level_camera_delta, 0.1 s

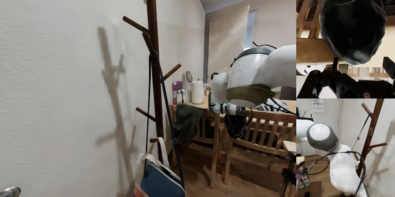R 703 376 859, 55 63 54, -72 4 69, 85. Camera 477, -2 24 97, 100 9 0

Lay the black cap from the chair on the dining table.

R501508502499499499459
